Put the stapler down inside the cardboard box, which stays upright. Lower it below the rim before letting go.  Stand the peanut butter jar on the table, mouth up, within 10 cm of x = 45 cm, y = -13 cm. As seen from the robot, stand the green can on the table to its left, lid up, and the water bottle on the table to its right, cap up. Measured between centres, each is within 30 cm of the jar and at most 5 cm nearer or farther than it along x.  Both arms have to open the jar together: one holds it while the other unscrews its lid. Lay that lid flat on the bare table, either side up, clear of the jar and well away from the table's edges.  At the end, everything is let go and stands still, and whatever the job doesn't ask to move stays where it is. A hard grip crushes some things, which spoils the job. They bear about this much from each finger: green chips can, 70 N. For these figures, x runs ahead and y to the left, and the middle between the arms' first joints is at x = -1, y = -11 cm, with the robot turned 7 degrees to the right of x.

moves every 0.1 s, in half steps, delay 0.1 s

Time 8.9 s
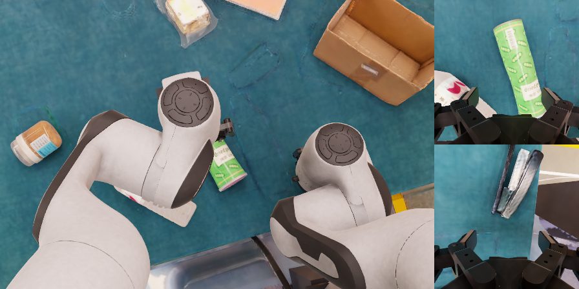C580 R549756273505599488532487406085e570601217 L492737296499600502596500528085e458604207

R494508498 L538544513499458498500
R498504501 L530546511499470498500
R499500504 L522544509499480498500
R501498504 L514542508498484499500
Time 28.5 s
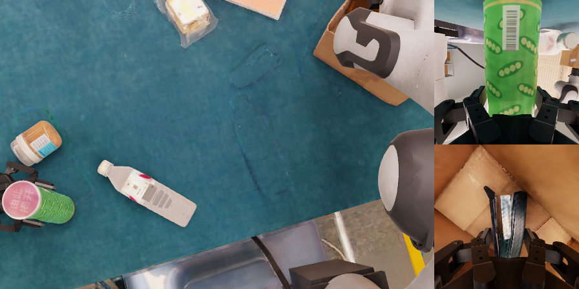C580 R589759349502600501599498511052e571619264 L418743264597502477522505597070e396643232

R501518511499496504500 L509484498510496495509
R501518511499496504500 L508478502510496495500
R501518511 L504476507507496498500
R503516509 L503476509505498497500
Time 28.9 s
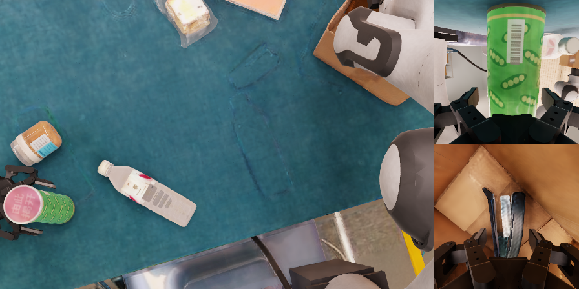C580 R589760349500600501599499512059e571620264 L419745262598502479521502598085e395643232

R502512507 L503478509
R501506504 L504482507
L503488503
R498496499 L502494501
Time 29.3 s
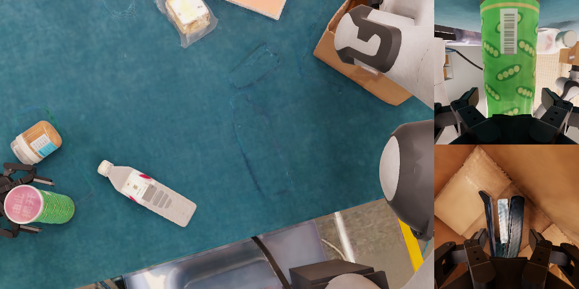C580 R590762350500600500599500513059e572621266 L419743264598502479521500598085e395642231

R497494497
R499494496
R499496496
R499496496
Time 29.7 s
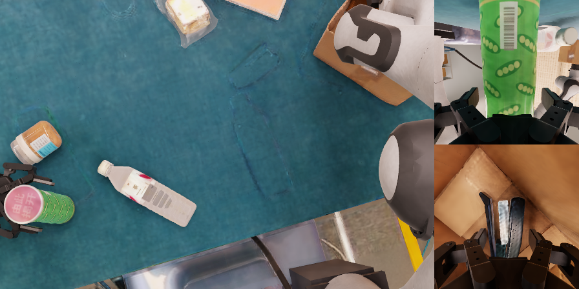C580 R589762351500600500599500513059e572621267 L419742263598501480520500598085e396641231

R499496496
R499496496
R499496496
R499496496
R499496496
R499496496
R499496496
R499496496
R499496496
R499496496
R499498496
R499498496
R499500496
hold
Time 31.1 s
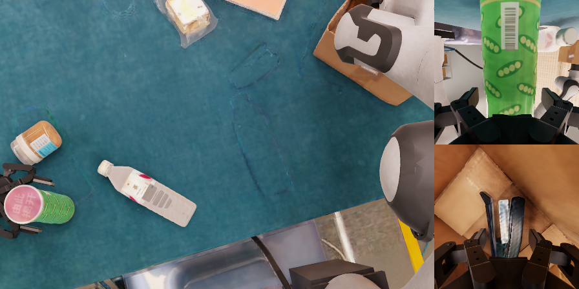C580 R589762351500600500599500513059e572621266 L419742263598501480520500598085e395641231

hold
hold
hold
R500482500 L491496503
R500464500 L482492505
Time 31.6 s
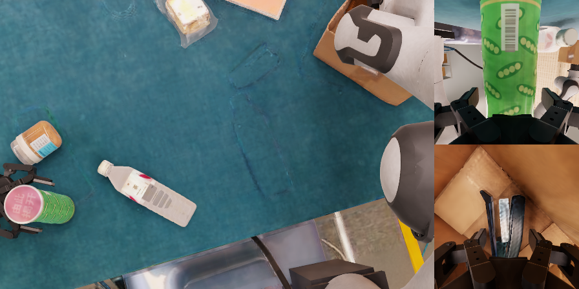C580 R589761350500600500599500513059e572620265 L419742264598501480520500598085e395642231

R500434500 L469486507
R500412500 L455484510
R501400498 L449482510
R503394497 L445482509
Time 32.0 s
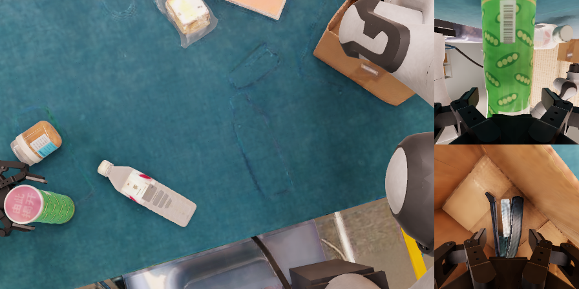C580 R589754351498600501599502513059e572617261 L415740265598501480520500598085e395642231

R506396493498498493500 L445482509
R509398492498500493500 L445482509499500502500
R510424495498500493500 L455488503
R508424494498500493500 L464492510502498507500
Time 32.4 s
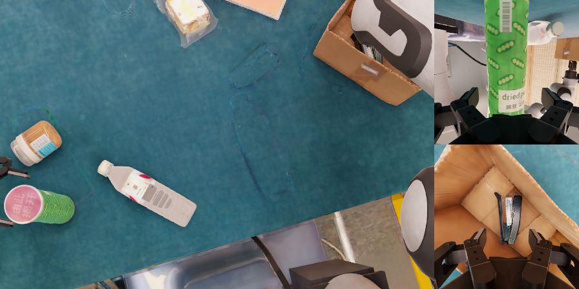C580 R588738351496600501599503514059e573611252 L408737267598501481519500598085e394643231

R506424493497500491500 L469494514503496509500
R504420495497500491500 L473494519503496511500
R479430485495496490500 L484498533502490520500
R459442475493492489500 L494502546504486528500
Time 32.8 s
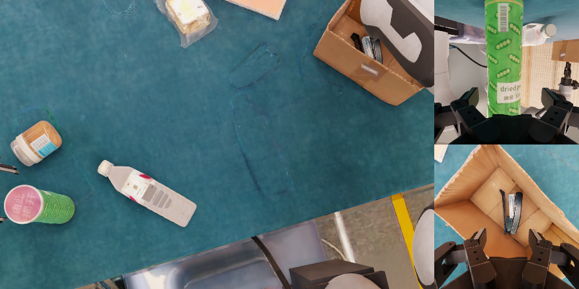C580 R587727349496600500599504515059e574608245 L403736269598505482518500598085e393644230

R461464476493492489500 L501502540504486528500
R450488470493490489526 L510498536503488530500
R444508462491488489526 L517496532503488530500
R437520454491486487524 L524498532503486532500
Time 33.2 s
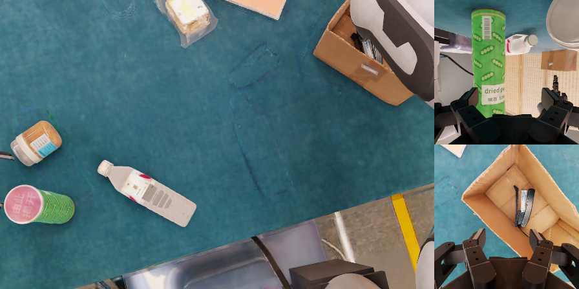C580 R578721346496600497598504520067e573606240 L401737276598515488512500599085e395641230

R451518460493490488512 L523496520503488526500
R449514460493490488500 L524496518502488528500
R448512459493488488500 L522498517502486528500
R442512456493486488500 L522500523501486532500
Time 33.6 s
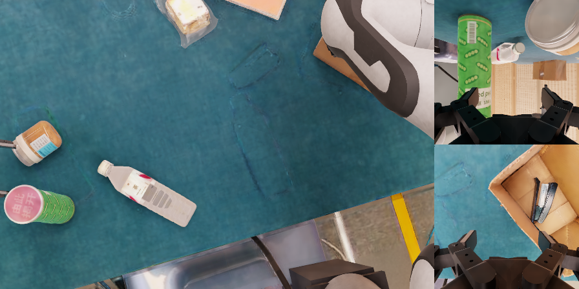C580 R567724339498600492596504526085e571605239 L402738282596526494506500600085e399636230

R454508465495490488500 L521498515501488525500
R451510462495490488500 L522498517500488527500
R449510462495488488500 L521498519500486529500
R442512457493486488500 L520502523499486531500
